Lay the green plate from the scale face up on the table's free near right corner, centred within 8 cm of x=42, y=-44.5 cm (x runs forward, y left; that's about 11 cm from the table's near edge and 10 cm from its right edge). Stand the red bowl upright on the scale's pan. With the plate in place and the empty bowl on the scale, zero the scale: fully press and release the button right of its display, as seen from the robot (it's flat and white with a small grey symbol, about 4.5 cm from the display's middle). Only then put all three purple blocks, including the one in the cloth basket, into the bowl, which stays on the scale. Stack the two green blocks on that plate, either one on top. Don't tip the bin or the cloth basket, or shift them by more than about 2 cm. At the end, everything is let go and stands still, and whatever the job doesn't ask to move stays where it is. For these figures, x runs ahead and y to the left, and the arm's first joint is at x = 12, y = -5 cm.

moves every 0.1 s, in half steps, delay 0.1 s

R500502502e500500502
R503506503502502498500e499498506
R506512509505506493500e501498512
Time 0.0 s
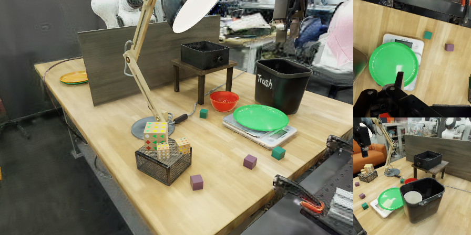C529 R568533394504599488435493425087e634432311

R512520516510508488500e500496518
R513530524513512483500e500494529
R515538531518514482500e498492537
R514546536522516479500e495492544
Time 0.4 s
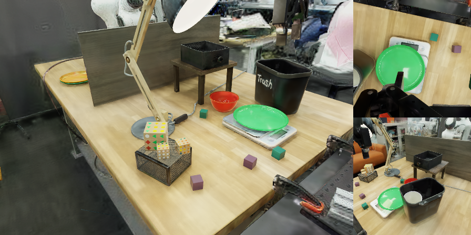C529 R570535396510599491432500427087e634431313

R513552538526516478500e492490549
R507554541528516479500e489490552
R501558543533516481500e485490554
R497558544535516482500e482492557
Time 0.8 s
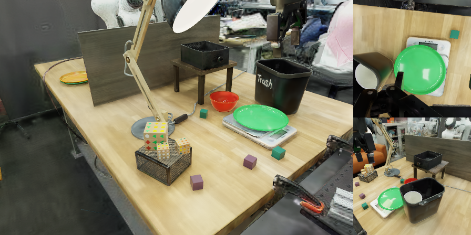C529 R572543403523597504427520434087e632430320

R491560541538514486500e476492557
R482560537541510489500e471494555
R474562532541508493500e467494554
R467562526541504499500e465496553
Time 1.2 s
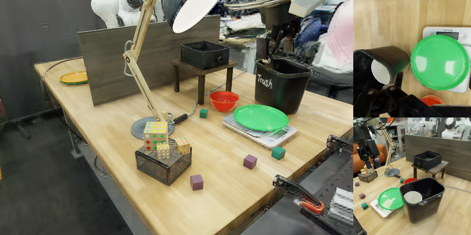C529 R571550408530593519426536443087e629429327

R461562519540502504500e460496550
R456562512537500508500e455498547
R451564503533496511500e452500541
R449564493530494514500e449500538
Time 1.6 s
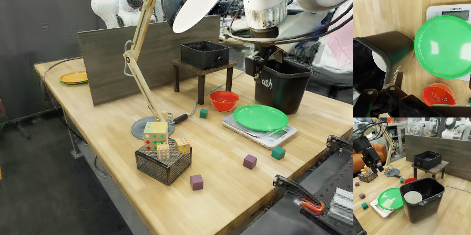C529 R565559411530587540426547453087e622428334

R451564482526492515500e448502534
R453562473520492518500e449502528
R456562467516490519500e450504523
R463558463513490520500e453504519
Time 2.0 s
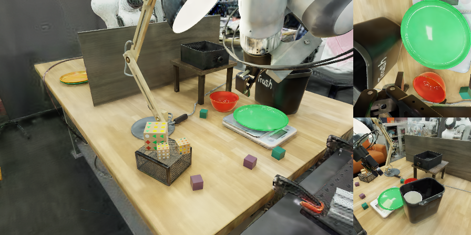C529 R558567409522583551425548455087e616428338

R469556460508490519500e456504516
R474552459506492517500e459504511
R481546459503492514500e463504508
R486540462501492512500e468504505
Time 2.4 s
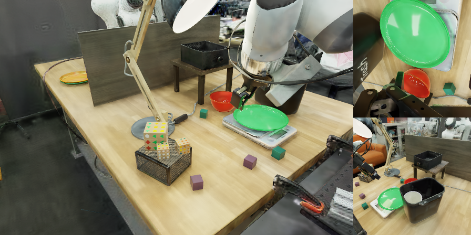C529 R553575403511581557423544453087e609429340

R489534468498494511500e474504504
R492526475498496509500e480504502
R496518482497498507500e488502503
R499510488e496500501
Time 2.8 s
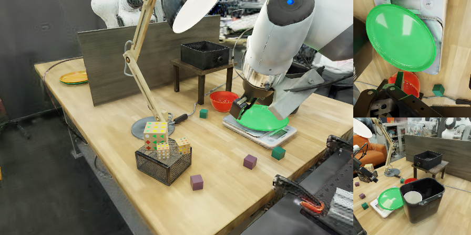C529 R551579399507582557423541451087e605430341

R500506492
R501504494
R501504494
R501504496
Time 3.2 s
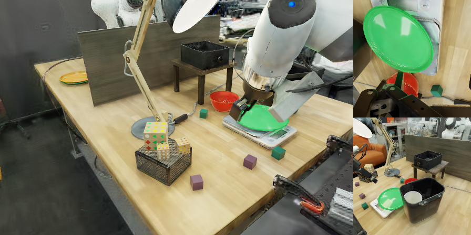C529 R551580398506582557423540451087e604430341

R503502495
R503502497
hold
hold
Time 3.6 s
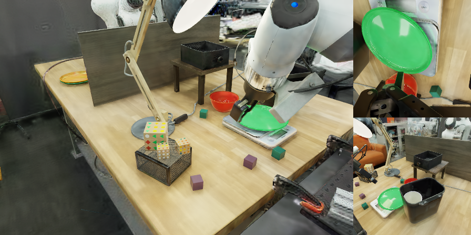C529 R551580398505582557422539451087e604430341

hold
hold
R498516511500500500460
R498532519500500500460
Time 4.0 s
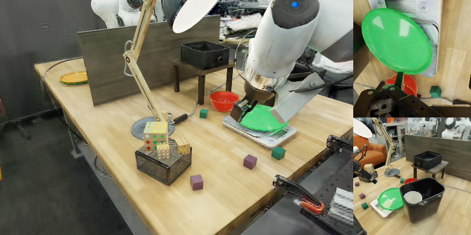C529 R551581398505582557422539451085e603430341

R500546529500500500460
R498556539502500498460
R495558544502500498460
R494558548502500498470
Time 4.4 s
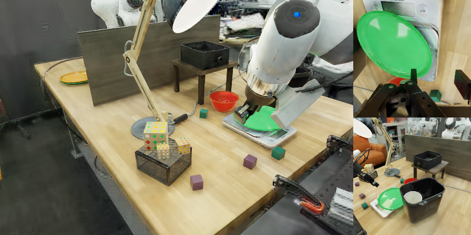C529 R552585399504583556422538450049e597431342

R494556546502500498480
R495550544502500498490
R494540536
R492534530
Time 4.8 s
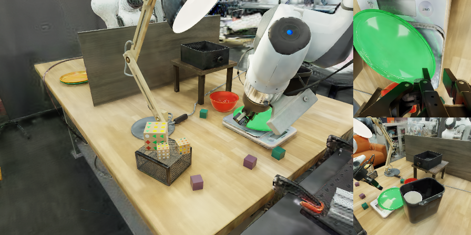C529 R553592404504582557422539450024e585436343

R489528525
R488526521
R490522519
R489522517
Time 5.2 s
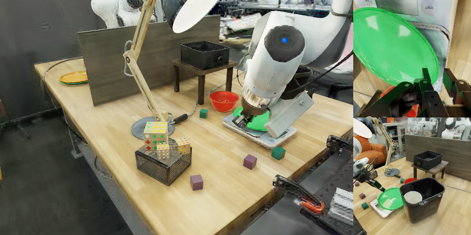C529 R553595407505582557422539451024e580439344

R489524517
R489522515
R488518513
R488514511
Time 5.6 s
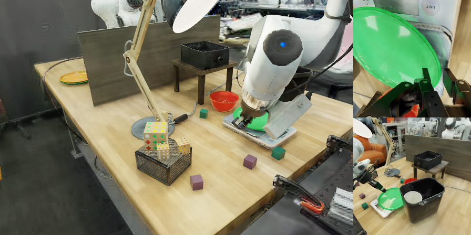C529 R553597408505582558422539451024e577440345

R488512509
R489510506
R489508506498500500475
R489508506498500500475
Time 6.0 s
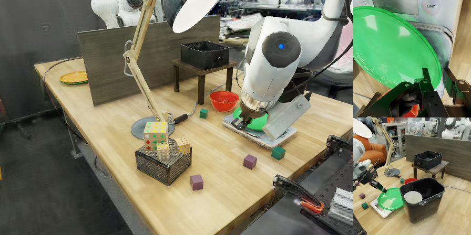C529 R553598409505582557422539451022e576441345

R491506506498500500478
R495504505500500500488
R496504501500500500493
R497504497498500498493
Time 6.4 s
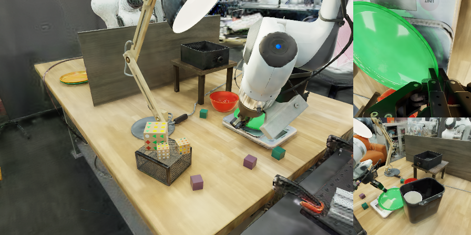C529 R552598410505582557422539451007e575442346

R497504497500500498493
R499504496
R499504496
R499504496
R499504496
R499504496
R499504496
R499504496
R499504496
R499504496
R499504496
R499504496
R499504496
R499490496504500489493
R500476498510500479493
R502454500518500469493
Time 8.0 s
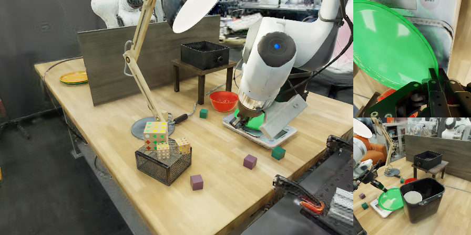C529 R552598410507582557423541451006e575442345

R506432501525502464494
R512420487518518471495
R517412474510534481495
R531414463504544489495
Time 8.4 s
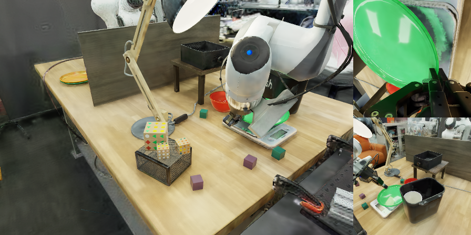C529 R549592412520574564426554460005e575441341

R541420456498550492495
R559430452497552495495
R571440450497554495495
R592452455496552493495
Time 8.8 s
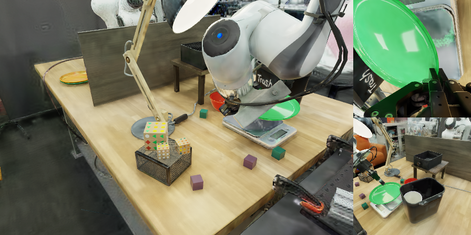C529 R552584409536573558419555481005e582437339

R609462457494550493495
R598472462492538493495
R606480470493534495495
R614484477493532497495
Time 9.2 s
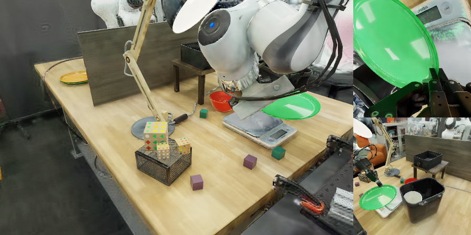C529 R561580407548573549417556498005e586435339

R626486478493534497495
R605486475494528499495
R604488477496524499495
R604490479496522499495
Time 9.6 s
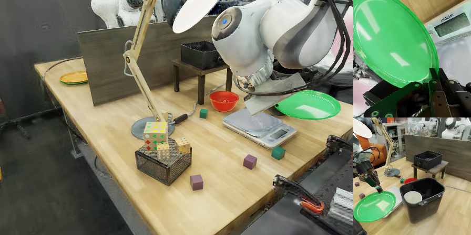C529 R575580408555573541418557509005e591433342

R613492485498522498495
R597492485496518499495
R598494489496516499495
R596498491496514501495
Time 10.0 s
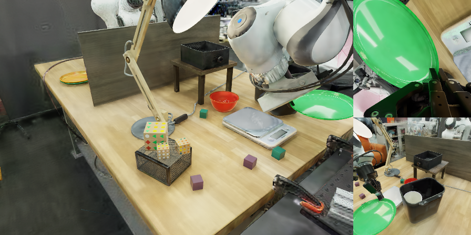C529 R587580410559572536420557517005e595432344

R605502493496514501495
R585504487497512503495
R584506490495510505495
R583508494495508505495
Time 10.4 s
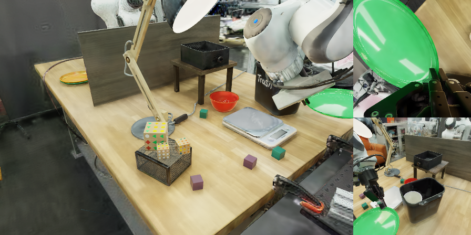C529 R600581413562571533422558522005e598432346

R592510498495508505495
R576510493495508505495
R577512497495506505495
R577516504
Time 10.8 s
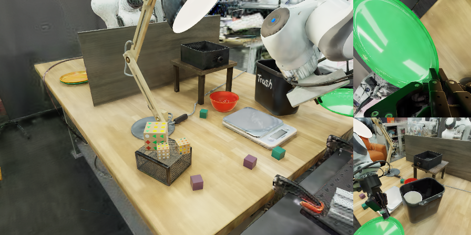C529 R613582417562572530422557524005e601432349

R585520512
R573518506
R569522517498494498495
R565524533498488498495
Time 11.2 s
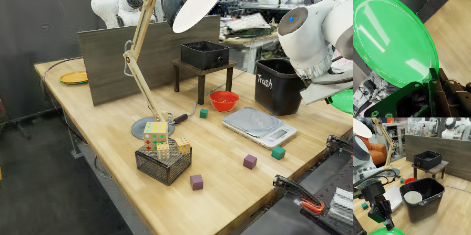C529 R623584420561574530420556523005e601433352

R570526548499484496495
R560520542499488496495
R551522554499480496495
R539526567499468496495
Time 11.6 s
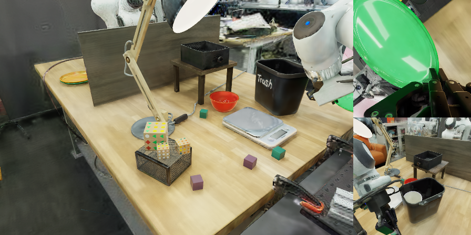C529 R630587426558574534419556516005e597436357

R532524561501470496495
R524528562499466496495
R510530565499462496495
R501524551500470498495
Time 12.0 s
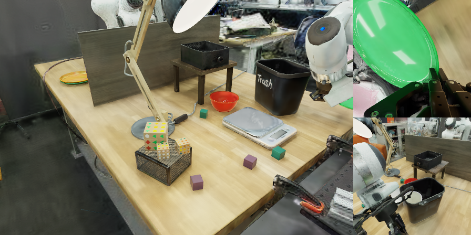C529 R634591435551574544418557501005e591441365

R496524548502466498495
R491524545502464500495
R490518537502470500495
R495518532504478499495
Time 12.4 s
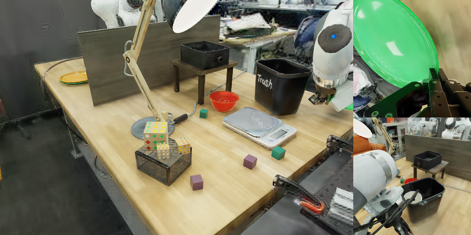C529 R634595441543574552419557485005e589446371

R497516525506484499495
R496516521506488499495
R498514517508490498495
R498512517508492498495
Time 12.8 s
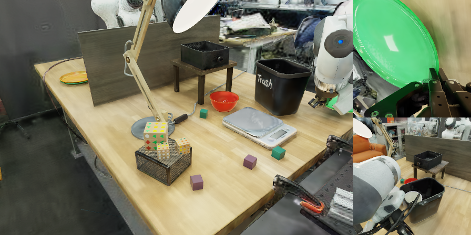C529 R633599443538575554420556478005e590448375

R498510517508492498495
R498510517508492498495
R500506516508494500495e515502511
R500500516508496500495e516498507
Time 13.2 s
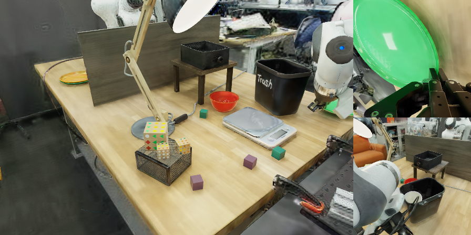C529 R633603443536575556421556475005e590450378

R501494516508498500495
R501488516508498498495
R499486515508498498495
R499486515508496498495
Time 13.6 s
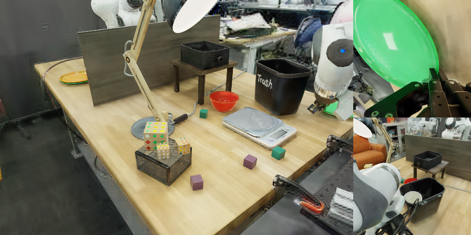C529 R633604443535575556421556475005e591451379

R498488511506498499495
R499490504
R498490500
R498492498
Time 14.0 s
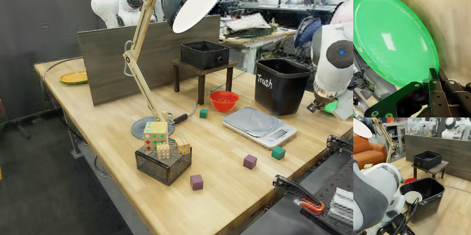C529 R633603445535573558422557475005e591451379

R498492498
R497494497
R499494496
R501496494
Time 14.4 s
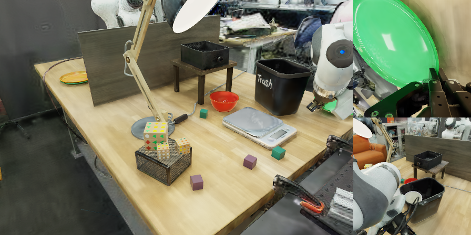C529 R633602446535573559422557476005e591450379

R501498494
R501498496
hold
hold
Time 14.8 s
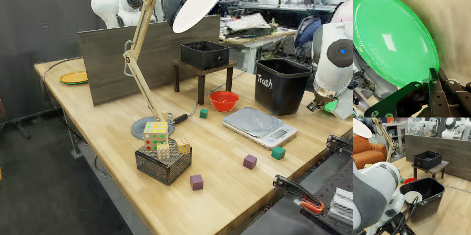C529 R633602445535573558421557476005e592450378

hold
hold
R502500502500498498514
R502500502500500498514
R502500500500500498514
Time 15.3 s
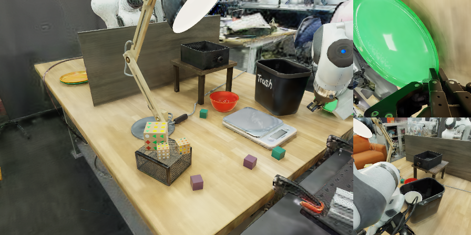C529 R633602445535573559422557476009e592450378

R502500500500500500505
hold
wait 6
R485482481
R471462463
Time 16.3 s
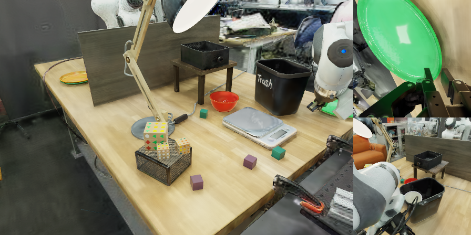C529 R633602445535573559422557475019e592449377

R453454445498490498500
R440452431493480497500
R434454424493474497500
R455464444495480497500
